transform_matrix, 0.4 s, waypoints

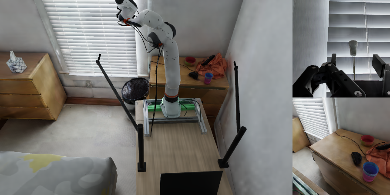R 650 373 604, 83 -8 -56, 10 100 0, 65. Camera -1206 252 1310, 71 -2 -71, -3 -100 0
matrix: -0.552 0.098 0.828 0.650 0.054 0.995 -0.082 0.373 -0.832 0.000 -0.555 0.604; gripper: 0.065

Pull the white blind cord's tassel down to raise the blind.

matrix: -0.566 0.089 0.820 0.730 0.042 0.996 -0.080 0.374 -0.823 -0.011 -0.567 0.565; gripper: 0.049
